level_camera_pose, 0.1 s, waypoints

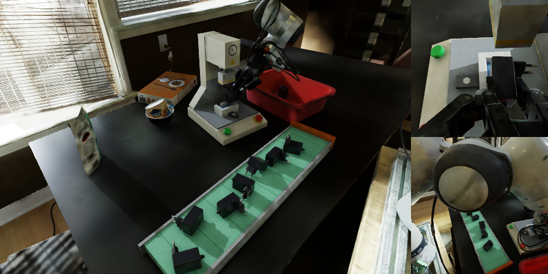R 102 410 861, -65 65 -39, -51 0 86, 28. Camera 535, -3 59 81, 100 4 0
R525603465435565461449500586028

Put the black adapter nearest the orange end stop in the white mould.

R525603465434565461449500586000
